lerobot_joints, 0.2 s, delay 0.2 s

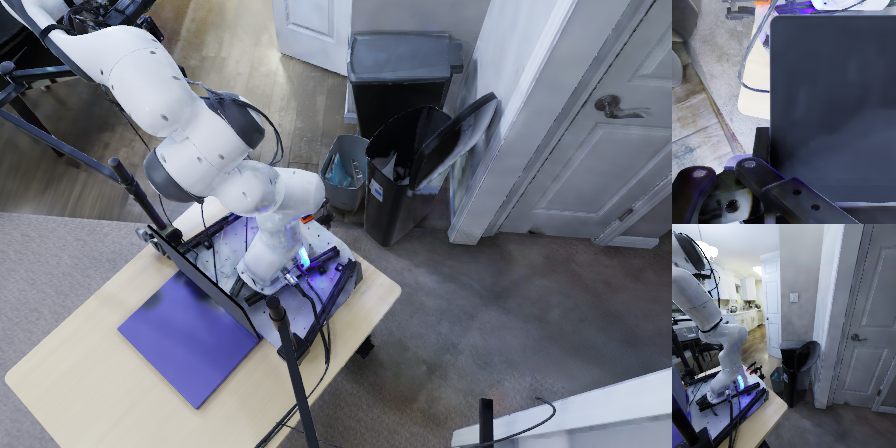R joints 34 -30 42 -105 9 64 -29, 1 339 524, 7 -36 -93, -98 -19 0, 76. Camera -347 -490 1360, 34 28 -90, 64 -77 0
{"j1.pos": 34.2, "j2.pos": -30.2, "j3.pos": 41.8, "j4.pos": -104.8, "j5.pos": 9.0, "j6.pos": 64.2, "j7.pos": -28.7, "grip.pos": 87}

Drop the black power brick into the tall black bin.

{"j1.pos": 29.0, "j2.pos": -31.0, "j3.pos": 37.3, "j4.pos": -112.5, "j5.pos": 8.6, "j6.pos": 70.9, "j7.pos": -24.8, "grip.pos": 41}
